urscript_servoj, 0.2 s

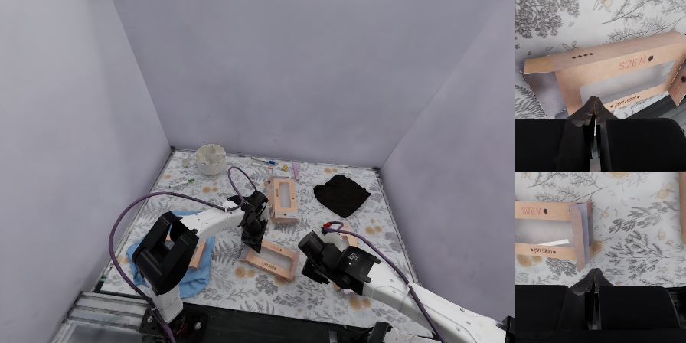R joints 53 75 54 -50 15 69, 174 -96 104, 41 9 -91, -27 -94 -22, 0. L joints -34 104 70 -43 19 -20, 247 63 48, 0 -38 -92, -27 -89 37, 0. Camera -42 64 805, 66 4 -75, 10 -99 3
servoj([0.9199, 1.3011, 0.9426, -0.8710, 0.2654, 1.2059]) # right
rq_move(255) # right
servoj([-0.5861, 1.8215, 1.2144, -0.7483, 0.3286, -0.3425]) # left
rq_move(255) # left

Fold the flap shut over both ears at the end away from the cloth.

servoj([0.9239, 1.5067, 1.1023, -0.7749, 0.2691, 1.2081]) # right
servoj([-0.5871, 1.8383, 1.2063, -0.7614, 0.2930, -0.3359]) # left
